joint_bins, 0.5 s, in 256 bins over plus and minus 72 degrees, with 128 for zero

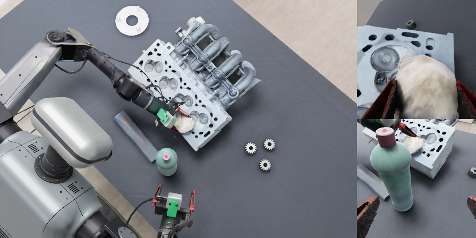R joints -24 84 -11 -135 -50 88, 222 -245 200, 77 47 -44, 53 -85 0, 94. L joints -15 156 -68 55 32 -3, 417 -93 129, 26 -84 -48, -91 -5 -41, 55. Camera 153 -307 1424, 20 18 -96, 69 -73 1

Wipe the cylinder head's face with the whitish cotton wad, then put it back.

128 128 128 128 128 128 255 128 136 124 132 132 124 38
